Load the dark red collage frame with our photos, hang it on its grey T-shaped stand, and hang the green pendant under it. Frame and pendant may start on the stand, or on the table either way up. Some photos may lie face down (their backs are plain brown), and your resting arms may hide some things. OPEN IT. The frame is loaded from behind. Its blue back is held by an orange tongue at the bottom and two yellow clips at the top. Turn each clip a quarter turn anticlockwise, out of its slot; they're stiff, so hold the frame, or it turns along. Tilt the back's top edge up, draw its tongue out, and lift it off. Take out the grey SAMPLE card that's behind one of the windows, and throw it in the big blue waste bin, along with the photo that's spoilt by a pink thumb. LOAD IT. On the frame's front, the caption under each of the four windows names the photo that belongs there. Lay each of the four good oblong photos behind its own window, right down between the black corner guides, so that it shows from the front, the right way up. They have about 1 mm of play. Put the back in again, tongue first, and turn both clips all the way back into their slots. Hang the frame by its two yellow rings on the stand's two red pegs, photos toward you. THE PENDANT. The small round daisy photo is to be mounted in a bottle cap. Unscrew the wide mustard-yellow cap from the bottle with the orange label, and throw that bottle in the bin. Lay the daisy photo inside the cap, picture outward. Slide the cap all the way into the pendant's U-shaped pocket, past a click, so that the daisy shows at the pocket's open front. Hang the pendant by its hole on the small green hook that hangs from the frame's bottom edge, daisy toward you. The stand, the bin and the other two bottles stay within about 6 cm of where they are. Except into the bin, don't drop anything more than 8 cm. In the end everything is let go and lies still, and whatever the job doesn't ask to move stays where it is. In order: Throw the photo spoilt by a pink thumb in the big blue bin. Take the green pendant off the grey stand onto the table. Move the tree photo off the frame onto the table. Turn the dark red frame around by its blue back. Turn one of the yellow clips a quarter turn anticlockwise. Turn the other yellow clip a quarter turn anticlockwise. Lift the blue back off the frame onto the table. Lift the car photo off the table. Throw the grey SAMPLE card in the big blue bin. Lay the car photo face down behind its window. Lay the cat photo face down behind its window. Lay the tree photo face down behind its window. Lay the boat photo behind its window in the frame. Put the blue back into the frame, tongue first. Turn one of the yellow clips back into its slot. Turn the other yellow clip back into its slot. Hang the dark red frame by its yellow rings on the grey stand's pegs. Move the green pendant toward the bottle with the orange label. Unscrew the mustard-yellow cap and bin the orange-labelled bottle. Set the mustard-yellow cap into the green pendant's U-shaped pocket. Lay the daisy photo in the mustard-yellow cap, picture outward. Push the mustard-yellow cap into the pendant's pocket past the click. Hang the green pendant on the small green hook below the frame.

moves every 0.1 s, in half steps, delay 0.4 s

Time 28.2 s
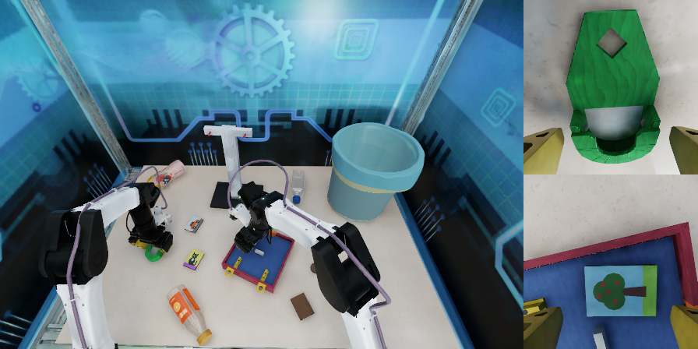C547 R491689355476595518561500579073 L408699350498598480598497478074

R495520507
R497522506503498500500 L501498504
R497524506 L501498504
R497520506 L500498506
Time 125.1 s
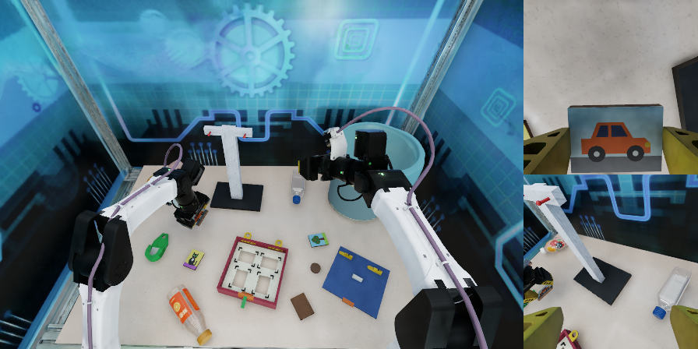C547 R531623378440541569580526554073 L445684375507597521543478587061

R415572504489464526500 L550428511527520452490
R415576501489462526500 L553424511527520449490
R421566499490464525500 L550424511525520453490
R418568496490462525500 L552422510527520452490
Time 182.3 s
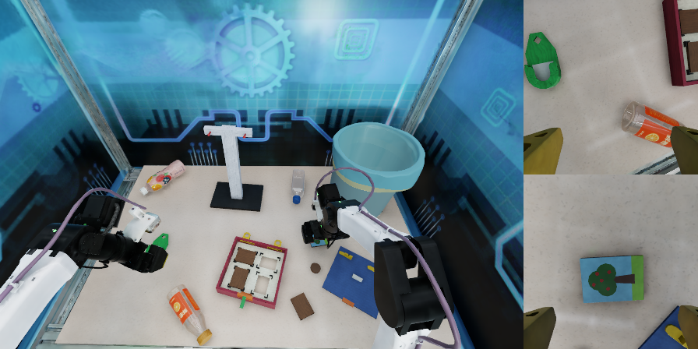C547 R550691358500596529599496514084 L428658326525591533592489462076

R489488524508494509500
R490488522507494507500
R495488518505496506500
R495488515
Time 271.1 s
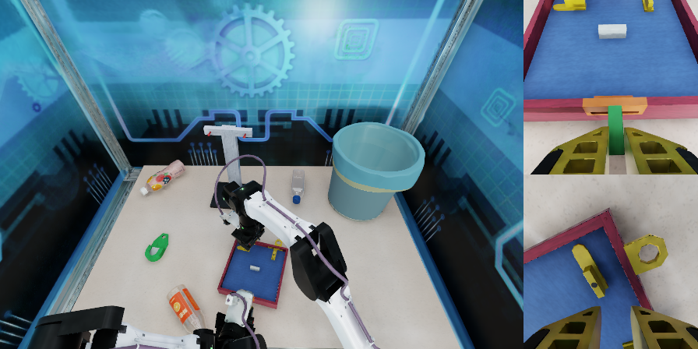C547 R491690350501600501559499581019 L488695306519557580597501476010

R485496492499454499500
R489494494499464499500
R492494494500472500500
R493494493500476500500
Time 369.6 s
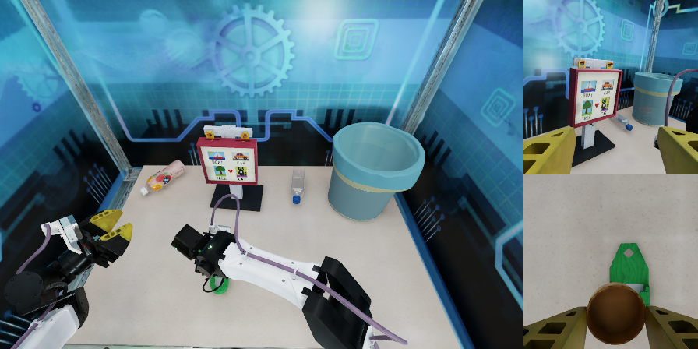C547 R466679328486591539599516500038 L421623332566478572571488431058

R506542516509504483490
R508530515508502488490
R508524515508502490490
R511528512505502490490
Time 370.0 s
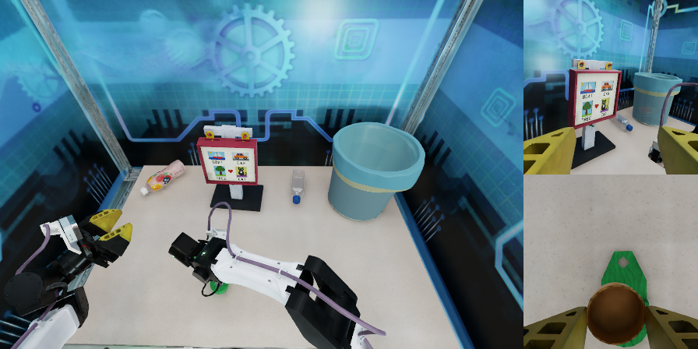C547 R466686330493590543600509499038 L422623332566478572571488431058

R514536509503502489490
R518542505502502487490
R521546505502502485490
R521540505502502485490
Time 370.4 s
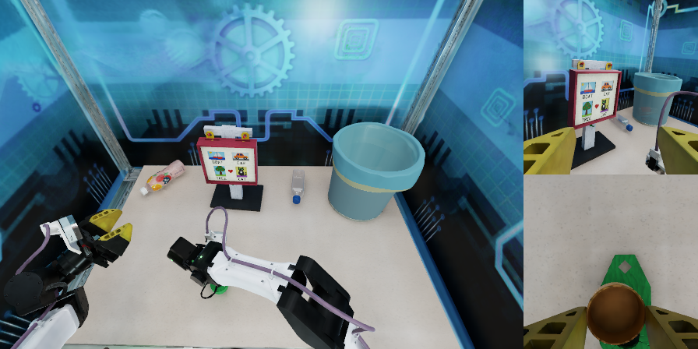C547 R465688331493589546600508499038 L422623332566478572571489431058

R520532504501502486490
R521528502502502487490
R521526502502502487490
R521526502501502486490
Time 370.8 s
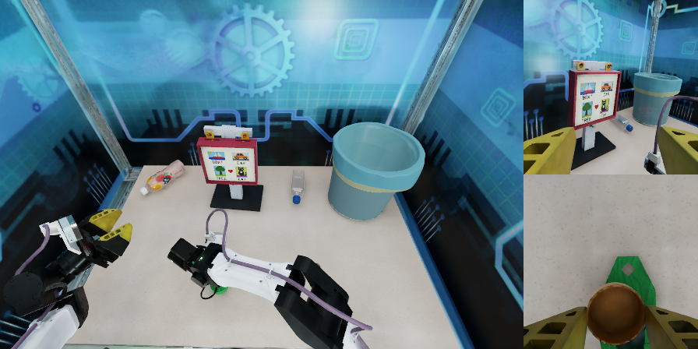C547 R464691331493588546600508499038 L422622332566478572571489431058

R520522504501502486490
R518520502501502489490
R516514499499500490490
R513504499499500493490
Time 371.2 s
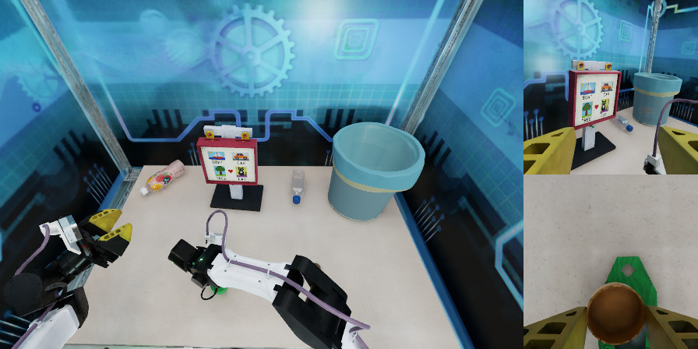C547 R465692332494588546600508499038 L422622332566478572571489431058

R511502498
R507502499
R506502497
R504502499
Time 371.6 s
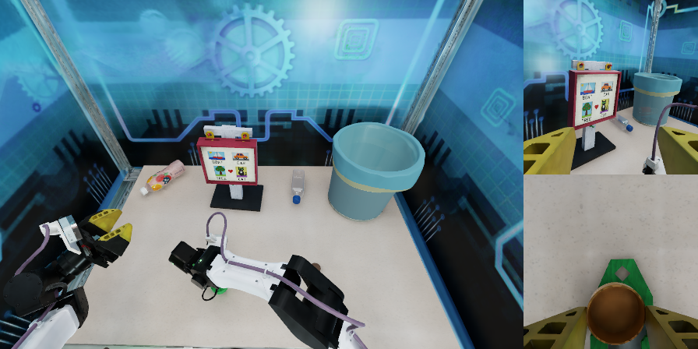C547 R466694332497588547600504498038 L422622332566478572571489431058

hold
hold
hold
hold
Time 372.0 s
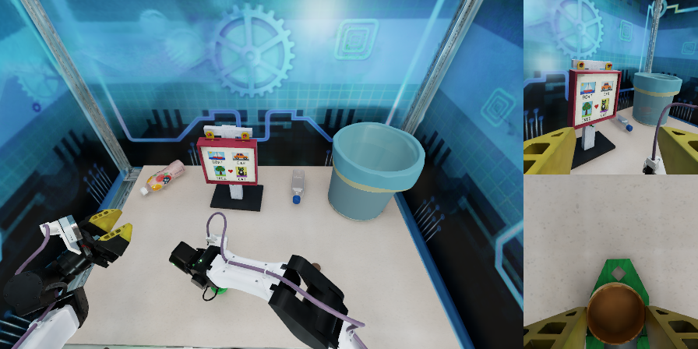C547 R466694332498588547600503498038 L422622332566478572571489431058

hold
R494500500
R493500498499500499490
R493498498
R493494501
R493490501
R491490502
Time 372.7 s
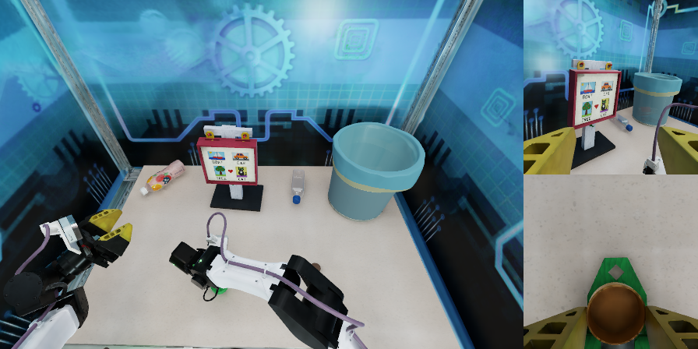C547 R467695332500589546600502498038 L422622332566478572571488431058

R493496501
R494504500499500501490
R497512497
R499518499497500497490
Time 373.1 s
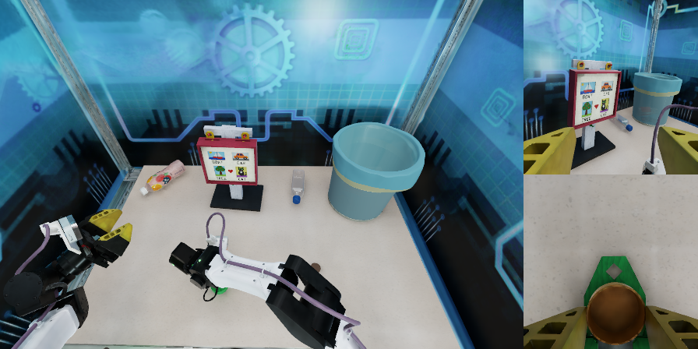C547 R467695332501589546600500498038 L422622332566478572571488431058

R499518499
R499520499497500497490
R499512499
R499510499
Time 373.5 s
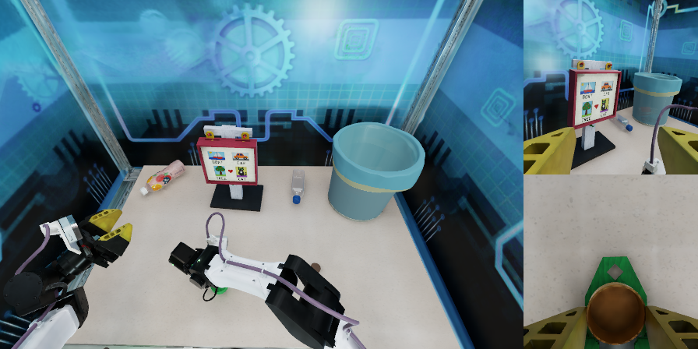C547 R467696332501589546600500498038 L422622332566478572571488431058

R499510499499500499490
R499510499
R499508499
R497504497
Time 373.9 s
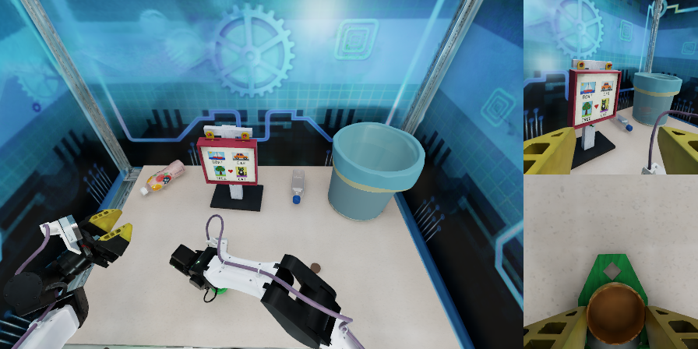C547 R467699331503589545600497498038 L422622332566478572571488431058

R497502497
R497502497
R497502497
hold
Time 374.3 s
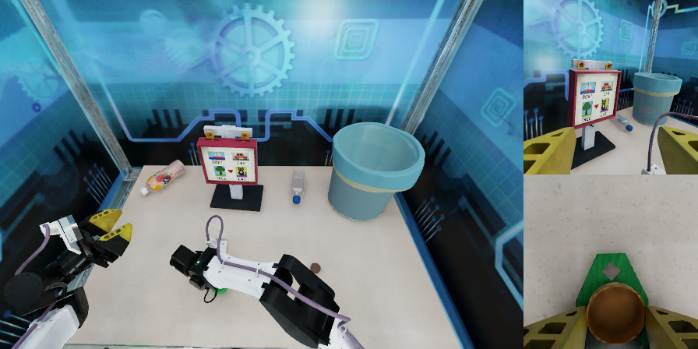C547 R467700331504590544600497498038 L422622332566478572571488431058

hold
hold
hold
R499502499499500501514
R499502499499500501512
R499502499499500501511
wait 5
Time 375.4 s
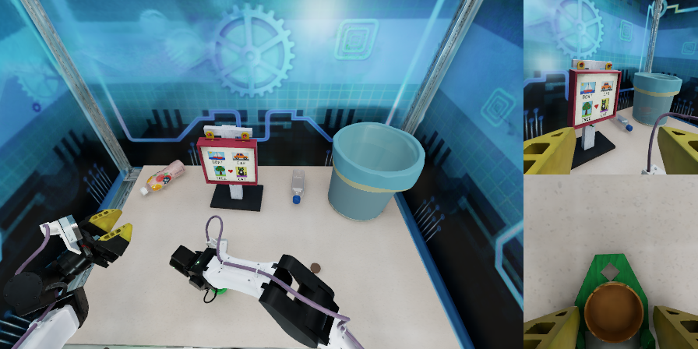C547 R467700331504590544600497498050 L422622332566478572571488431058

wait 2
R497492500
R496484501501500504500
R496470501
R496456504503500506500
R524446505500500506500
R552436507494500505500
R556436506494500505500
R574442511493500504500
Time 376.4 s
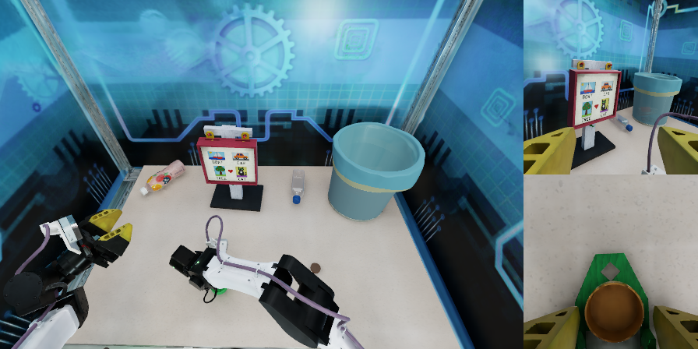C547 R467700331503590543600497499050 L422622332566478572571488431058

R586454514490500504500
R600466509489498502500
R573468509493498504500
R568464509494496505505
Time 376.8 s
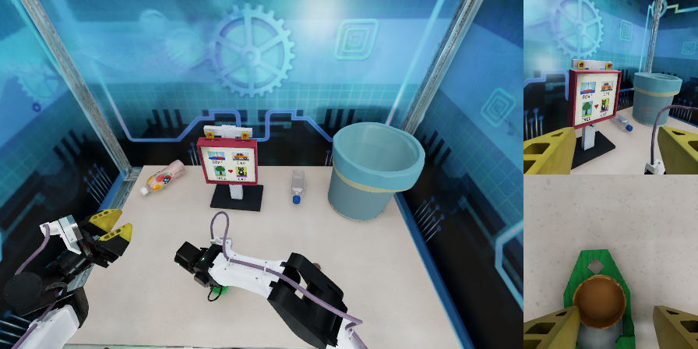C547 R471697330502592540600498498050 L422622332566478572571488431058

R568464509493496507505
R585468507490496507500
R569466513494498508500
R567466512494496508500
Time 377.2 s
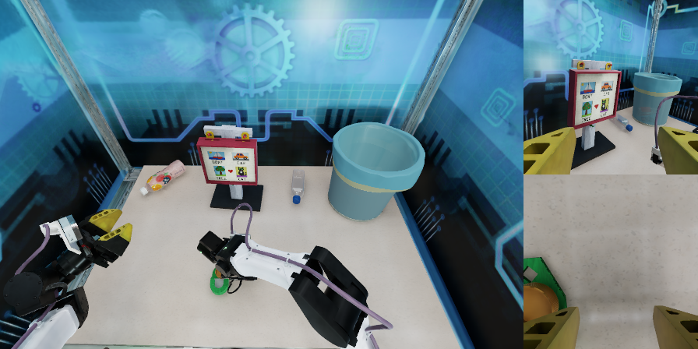C547 R485696331505595532600496497050 L422622332566478572571488431058

R570470506493494507500
R586472503490494507500
R570472506494496505500
R572472502493494504505
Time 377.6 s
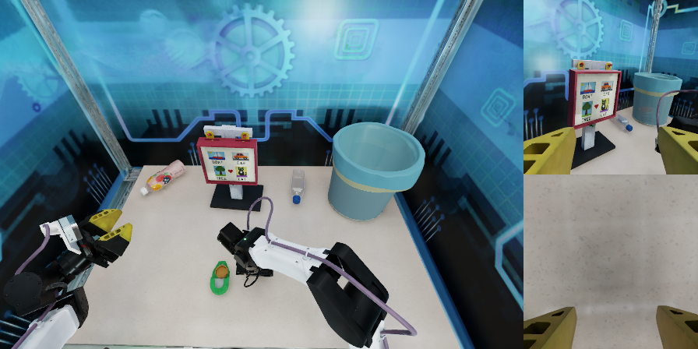C547 R496695332505597525600496496054 L422622332566478572571488431058

R575474497490492504505
R591478493486492502500
R577476495490496504500
R577476493489494502500
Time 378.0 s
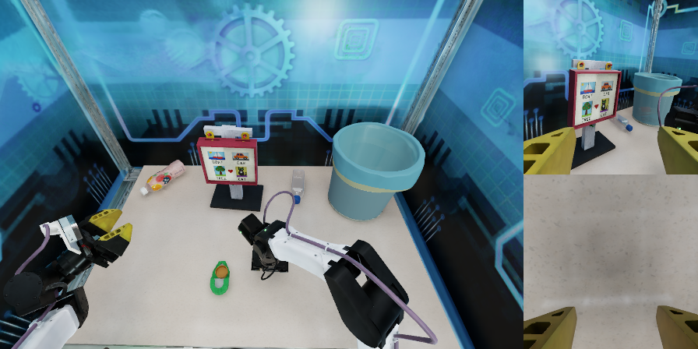C547 R507695334503598520600498495055 L422622332566478572571489431058

R578478488489492502500
R586478487486492502500
R576478488489494502500
R564478485491492502500
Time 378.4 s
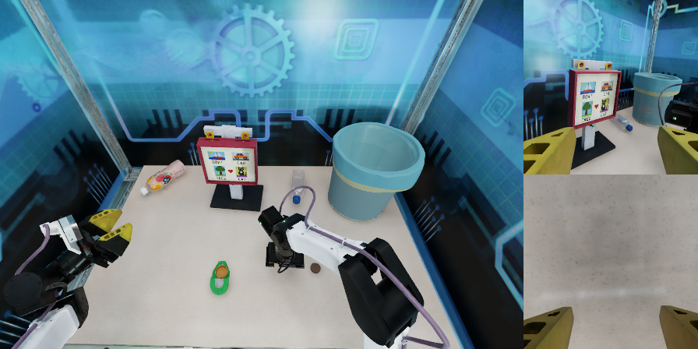C547 R519695336503599513600498495058 L422622332566478572571489431058

R553478484491492502500
R550476484493492504500
R550476487494496503500
R540476488496496501500
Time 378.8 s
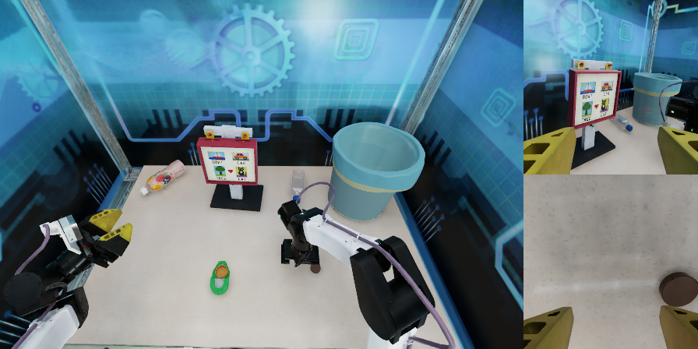C547 R530695336503600506600497495058 L422622332566478572571489431058

R532476487497494503500
R527476489497496503500
R529476490
R527476491
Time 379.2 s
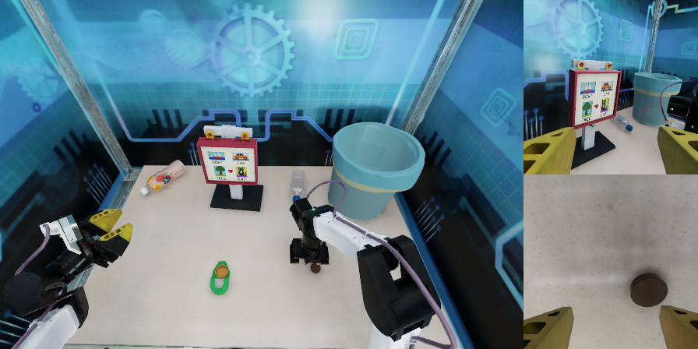C547 R537695336502600501600498496058 L422622332566478572571489431058

R527476491499498501500
R522476491
R516476491
R512476492
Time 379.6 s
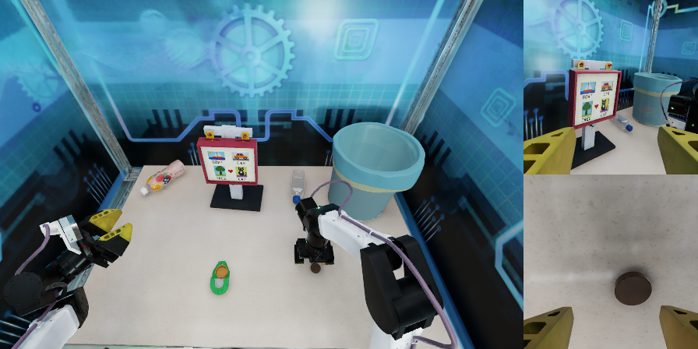C547 R540695336502600499600498497058 L422622332566478572571489431058

R509476495
R507476496
R504480499
R501490499
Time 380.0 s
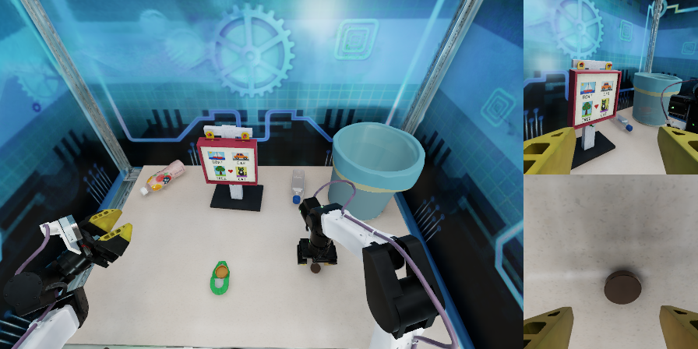C547 R542695335503600497600497498058 L422622332566478572571489431058

hold
hold
hold
R500518506504500502500
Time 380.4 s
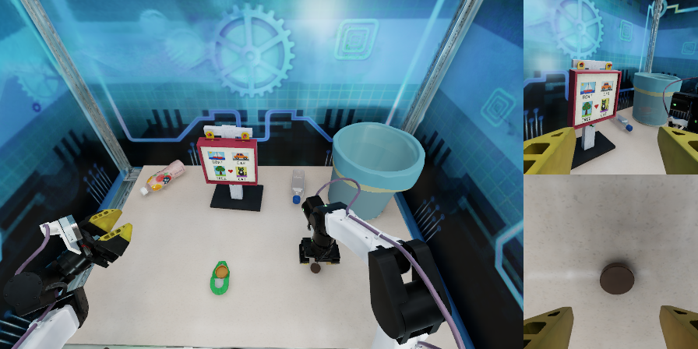C547 R543692335502600499600498498058 L422622332566478572571489431058

R501532510508500503500
R501536510508500503500
R499538511507500502500
R498534515507500502500
R496536514
R498534510
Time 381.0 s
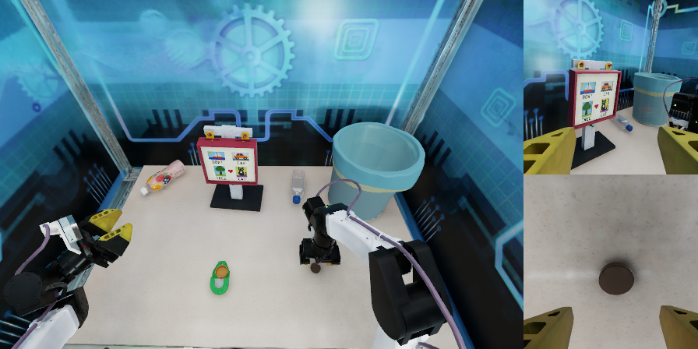C547 R543693334501600498600498498058 L422622332566478572571489431058

R500536506500500500500
R500540503
R500544500496500498500
R501548499493500498500
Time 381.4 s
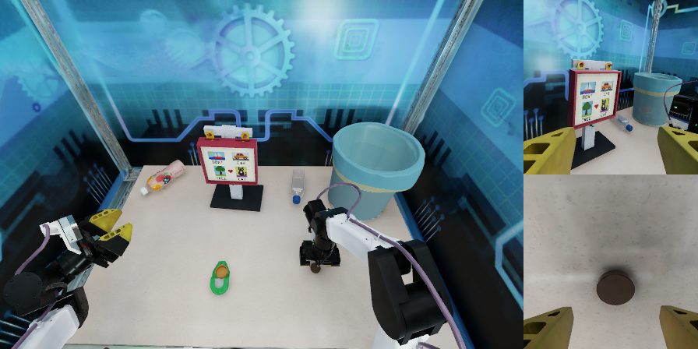C547 R543696335501600501600499498058 L422622332566478572571489431058

R500544500493500498500
R500540500
R500534503
R500532503
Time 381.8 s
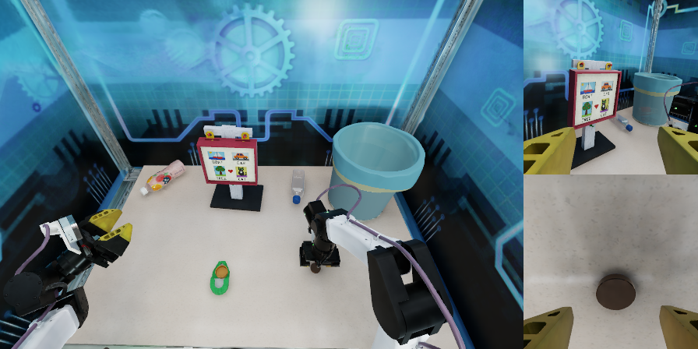C547 R543697335501600501600499498058 L422622332566478572571489431058

R500532503
R499532501
R500526500
R500516500
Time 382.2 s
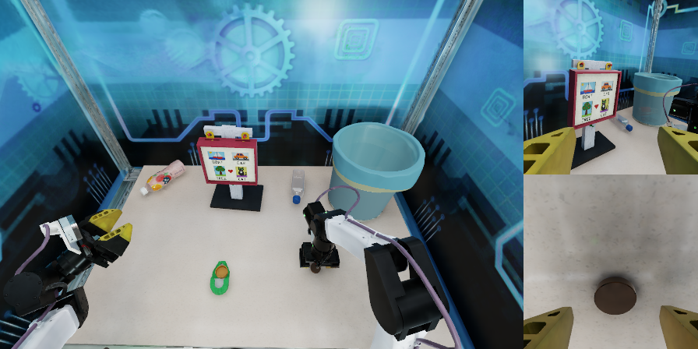C547 R544698335501600500600499498059 L422622332566478572571489431058

R500506500
hold
hold
hold
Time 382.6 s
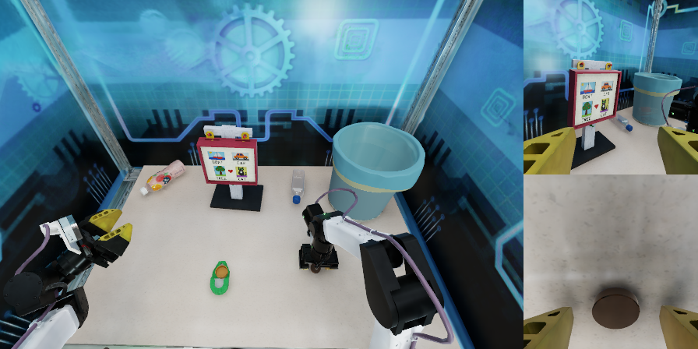C547 R543702335501600498600499498059 L422622332566478572571489431058

R500500500500500500460
R500500500500500500460
R500500500500500500460
R500500500500500500469
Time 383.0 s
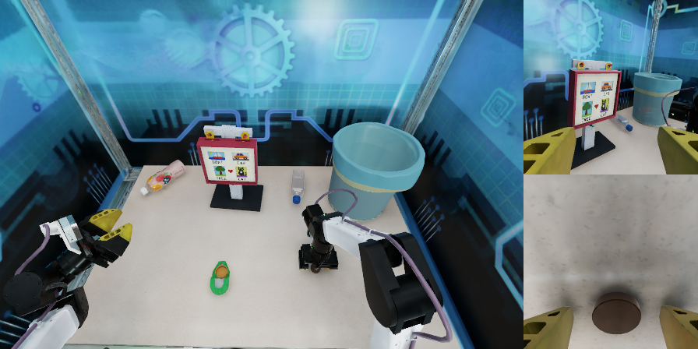C547 R543702335501600499600499498059 L422622332566478572571489431058

R501500499500500500469
R500500500500500500469
R500500500
hold
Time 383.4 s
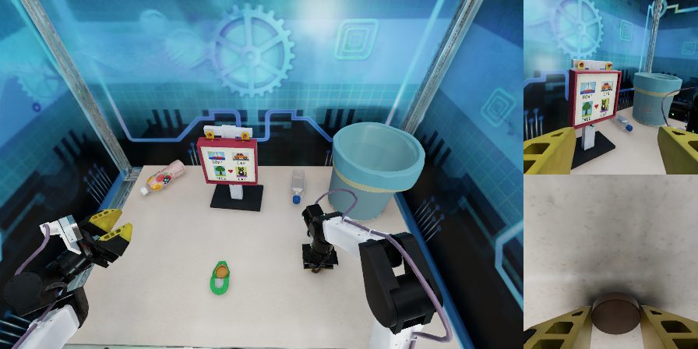C547 R543702335501600499600499498031 L422622332566478572571489431058

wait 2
R500492503503500500490 L528498486497512497500
R498484504506500500490 L554494473493524493500
R498482504507500502490 L554494470492524491500
R498470507507500502490 L563498465486530488500
R497458508510500502490 L567502464481532488500
R497456508510500502490 L558508469481528488500
R495432507508500503490 L560510468478530488500
R494412505507500505490 L564514469474532486500
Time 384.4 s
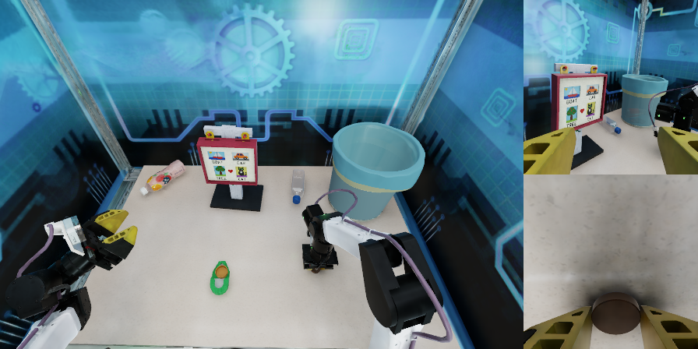C547 R543702335501600499600499498031 L429619328572476565564489424058

R494414505506500503490 L555518477474528486500
R473408500504500513490 L549516480475524487500
R455408486496500520490 L543514485474520486500
R438402476492500526490 L549512483474522486500
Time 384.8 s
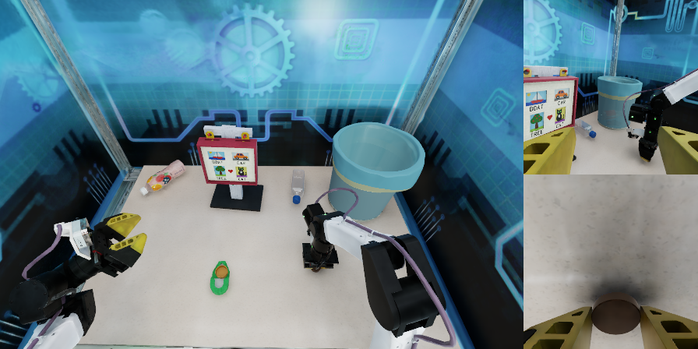C547 R543700335501600500600499498031 L438617322581475554552486416058

R447416477495502524490 L534512490478516488500
R441414470492502526490 L533512492478514488500
R435412467489502529490 L539510489478516488500
R424402469490502533490 L550508484476522489500
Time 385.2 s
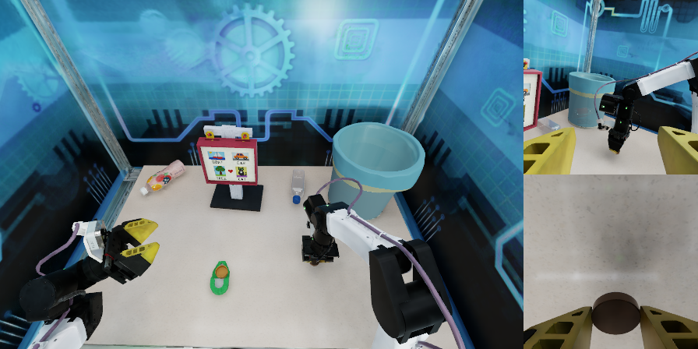C547 R540691337495600500600505498031 L448617317588475541537479409058

R438416473493502528490 L536510492479514492500
R437418466490502528490 L517512504482506495500
R434412465489504529490 L504510513485498495500
R422398465488502535490 L501510513488498495500
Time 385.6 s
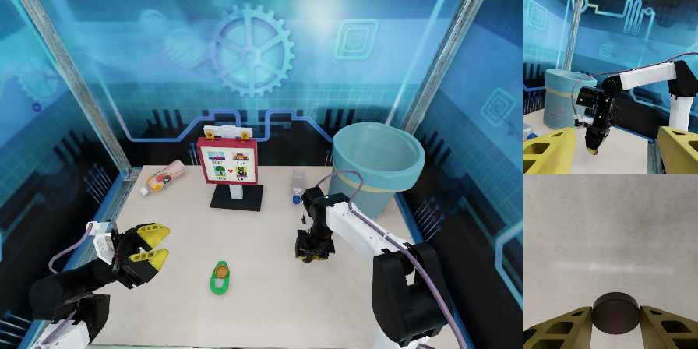C547 R533683335483598496599517498031 L455616312591473532525473407058

R436412468491502529490 L501510510489498497500
R438414464489502529490 L501510510489500497500
R435412461487502530490 L502510509490500498500
R423400462487502536490 L502512509490500498500
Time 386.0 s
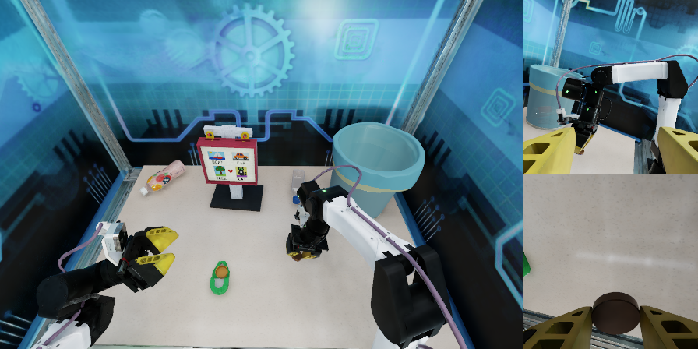C547 R524675333471595491596529497031 L458616311592473528520469407058

R437416466489502529490 L501508504494500500500
R437416463487502530490 L500510506
R434412463486502532490 L500508503
R424402461485502535490 L500508503
